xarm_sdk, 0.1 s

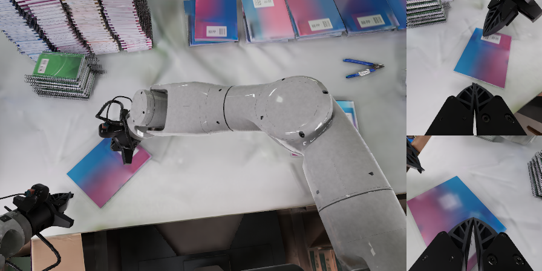R 407 220 32, 1 61 -79, 100 3 4, 0. L 278 336 50, 51 -27 -82, -47 -88 0, 0. Camera 109 8 815, 36 -4 -93, -12 -99 0
right.set_servo_cartesian([407.5, 220.3, 32.0, 177.0, -37.6, 93.6])
right.set_gripper_position(0)
left.set_servo_cartesian([278.2, 336.4, 50.0, -179.9, -34.9, -28.1])
left.set_gripper_position(0)

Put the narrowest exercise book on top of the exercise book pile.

right.set_servo_cartesian([424.8, 194.0, 37.8, 177.4, -32.6, 97.4])
right.set_gripper_position(1)
left.set_servo_cartesian([278.4, 336.4, 50.0, -179.9, -35.0, -28.2])
